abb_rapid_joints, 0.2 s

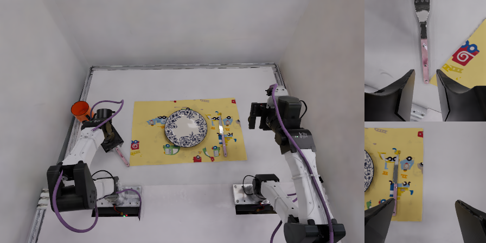R joints 1 47 53 -44 0 0, 249 -300 244, 79 1 -61, 1 -100 0, 90. L joints 4 70 41 -45 -9 -32, 207 325 75, 24 18 -95, 59 -80 0, 33. Camera -159 16 960, 49 0 -87, -2 -100 -1
T_ROB_R: MoveAbsJ [0.7,46.7,53.0,-43.6,-0.3,0.2], vmax, fine, tool0;
T_ROB_R: g_MoveTo 90.2;
T_ROB_L: MoveAbsJ [4.0,70.4,40.7,-45.1,-9.3,-31.5], vmax, fine, tool0;
T_ROB_L: g_MoveTo 32.7;

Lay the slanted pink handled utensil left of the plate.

T_ROB_R: MoveAbsJ [0.8,46.7,52.8,-44.5,0.0,0.1], vmax, fine, tool0;
T_ROB_R: g_MoveTo 90.5;
T_ROB_L: g_MoveTo 32.3;
